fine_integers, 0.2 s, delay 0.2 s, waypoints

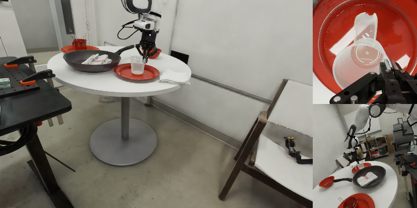R 655 -180 79, -6 7 -100, 73 -68 -9, 4. Camera 15 -763 336, 69 50 -52, 64 -76 11
65548,-17991,7861,-28023,-12194,494,386

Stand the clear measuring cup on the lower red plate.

65463,-17914,7804,-28036,-12193,529,4190
